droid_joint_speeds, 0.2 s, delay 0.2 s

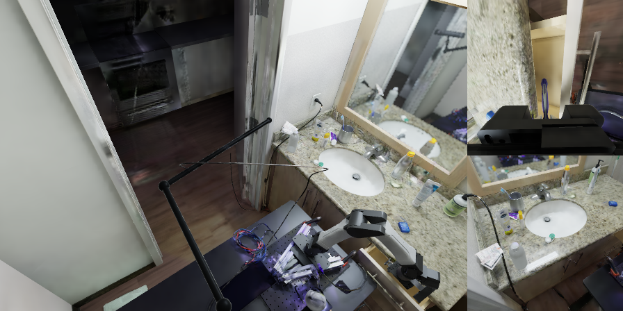R joints -62 109 72 -42 -23 33, 240 -266 -5, 43 1 -90, -90 5 -43, 16. Camera -613 -234 1185, 39 58 -72, 83 -56 0

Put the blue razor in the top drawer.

[0.02, 0.13, -0.06, 0.19, 0.00, 0.02, 1.00]
